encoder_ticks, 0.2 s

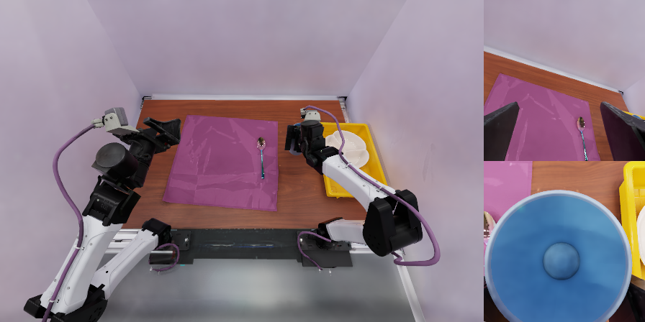R joints 18 76 47 -7 19 11, 370 -231 145, 82 -6 -57, -6 -100 2, 79. L joints -23 37 53 -15 -18 -29, 265 233 381, 100 -9 1, -8 -87 49, 87. Camera -110 11 853, 48 -1 -88, 0 -100 0
2257,2914,2587,1967,2261,2177,79,1786,2465,2648,1876,1848,1720,87

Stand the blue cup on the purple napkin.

2303,2992,2657,2019,2253,2166,37,1786,2465,2648,1876,1848,1720,87
